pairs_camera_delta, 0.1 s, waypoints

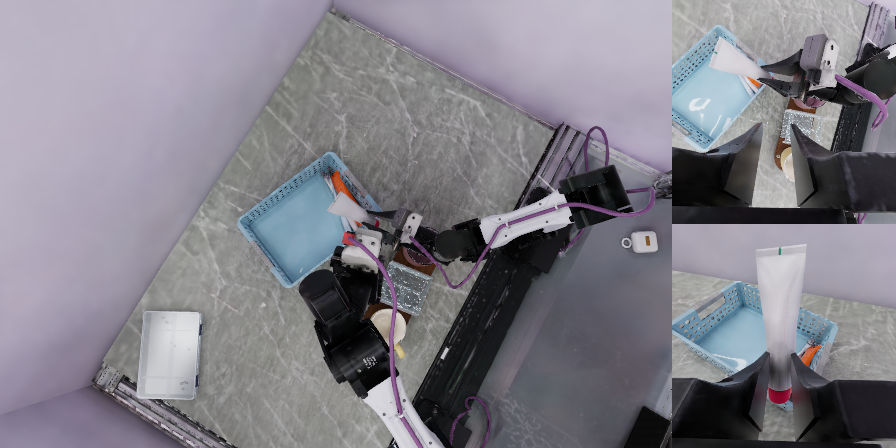R 70 -12 1067, -91 -40 11, 41 -91 4, 22. L 55 69 890, 27 -65 71, 96 18 -20, 32. Camera 1233, 1 -17 -99

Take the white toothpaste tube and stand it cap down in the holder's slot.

R: position x=+24 y=+21 z=-38 rotation rx=+3.6 ry=-10.5 rz=-14.1 grip=-22 | L: position x=+10 y=+10 z=+8 rotation rx=-3.3 ry=+4.4 rz=+1.0 grip=-1
